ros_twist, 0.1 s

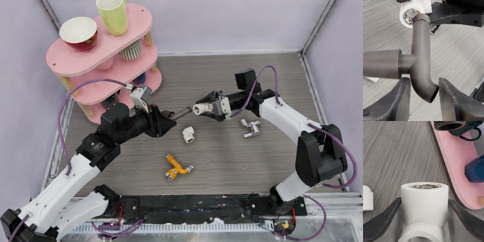R 308 -32 197, -10 96 -26, 72 25 65, 37. L 222 74 270, 60 -75 -28, -57 -65 50, 25. Camera -159 18 955, 48 2 -88, -1 -100 -3

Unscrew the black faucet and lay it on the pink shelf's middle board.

right_twist: {linear: {x: 0.000, y: 0.000, z: 0.000}, angular: {x: 0.00, y: 0.00, z: 0.00}}
right_gripper: {position: 0.000}
left_twist: {linear: {x: 0.144, y: 0.112, z: 0.013}, angular: {x: 0.30, y: -0.52, z: 0.81}}
left_gripper: {position: 0.000}
